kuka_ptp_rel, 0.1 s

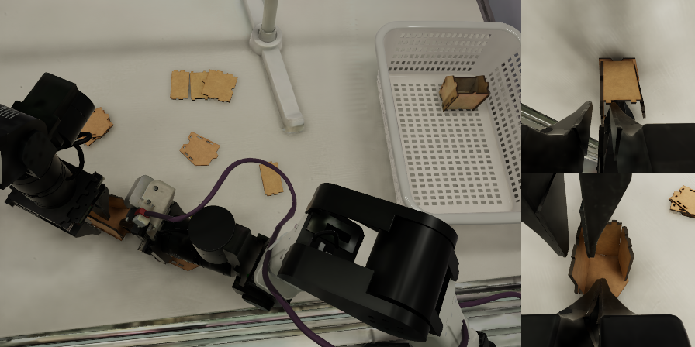R joints 63 126 43 71 -5 -1, 212 145 20, 36 91 -21, 93 -37 0, 0. L joints -23 86 52 -56 0 -85, 208 182 57, 0 0 -100, 89 -46 0, 18. Camera 21 5 719, 37 -9 -93, -2 -100 9

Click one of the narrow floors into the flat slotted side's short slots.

R: PTP_REL {A1 0.03, A2 -0.22, A3 0.08, A4 -0.55, A5 0.07, A6 -0.13}
L: PTP_REL {A1 -0.15, A2 -0.38, A3 -0.05, A4 -0.63, A5 -0.22, A6 -0.75}
L: GRIP(18.4)
